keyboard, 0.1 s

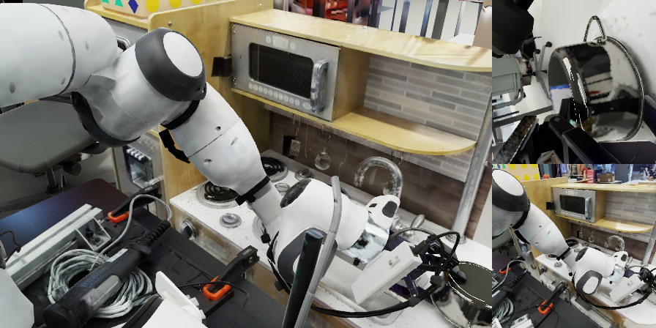R 369 603 575, 84 52 -15, -51 85 10, 73. Camera 650, 0 51 86, 100 0 0

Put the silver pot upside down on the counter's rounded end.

> x40
